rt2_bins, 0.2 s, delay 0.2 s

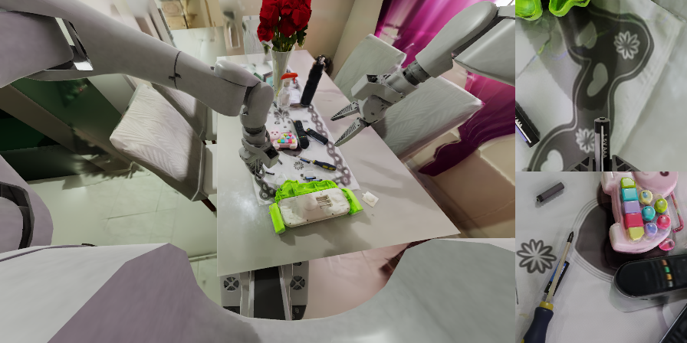R 487 -291 172, 17 35 -92, 98 -13 14, 119. L 367 34 65, 0 1 -100, -63 78 1, 8. Base. Head 0 58. Camera 47 24 588, 52 0 -85, -1 -100 -1

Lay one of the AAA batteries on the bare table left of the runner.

0 128 128 128 128 128 128 3 106 145 125 128 129 97 244 128 128 128 128 128
